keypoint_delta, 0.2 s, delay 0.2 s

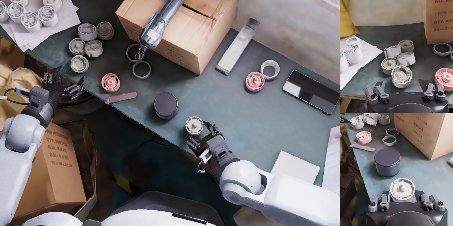R 75 1262 248, -30 73 61, 85 -9 52, 52. L -296 1274 421, 26 60 75, 92 7 -38, 75. Camera 1329, 0 97 22, 100 0 0

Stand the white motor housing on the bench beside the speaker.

R503504498534496521465503479 L500500500504500498496500502
